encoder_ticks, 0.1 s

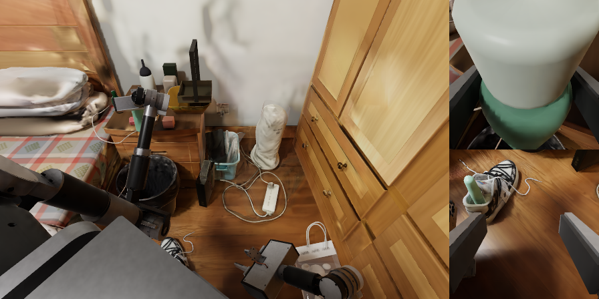R joints 121 -90 -140 -86 48 66 -33, 379 138 376, 7 71 -70, 99 -11 -1, 44. L joints -111 -88 76 -117 40 91 -23, 561 762 622, 39 73 -56, 85 -52 -8, 49. Torso joints 145. Base. Head 34 43. Camera 128 43 1086, 61 41 -68, 56 -83 0
3422,1025,456,1071,2600,2802,1668,44,787,1048,2916,719,2509,3082,1787,49,145,0,0,2048,2439,2538

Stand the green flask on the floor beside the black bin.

3422,1025,456,1071,2600,2802,1668,44,865,1051,3038,740,2561,3089,1662,7,145,0,0,2048,2439,2538
